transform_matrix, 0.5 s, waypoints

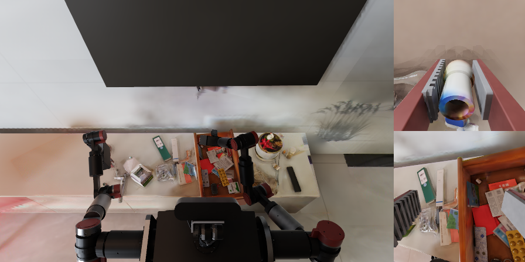R 498 -23 277, 54 33 -77, 8 -94 -34, 70. L 488 548 36, 2 -8 -100, 97 25 0, 23. Camera -102 19 1236, 57 1 -82, 0 -100 -1
right matrix: 0.835 0.082 0.543 0.498 -0.124 -0.935 0.331 -0.023 0.535 -0.344 -0.771 0.277; gripper: 0.070
left matrix: -0.253 0.967 0.020 0.488 0.964 0.254 -0.080 0.548 -0.083 -0.001 -0.997 0.036; gripper: 0.023

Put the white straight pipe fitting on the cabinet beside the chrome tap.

right matrix: 0.836 0.080 0.543 0.498 -0.125 -0.936 0.330 -0.023 0.534 -0.344 -0.772 0.277
left matrix: -0.258 0.966 0.024 0.489 0.963 0.259 -0.079 0.550 -0.083 0.003 -0.997 0.024; gripper: 0.012
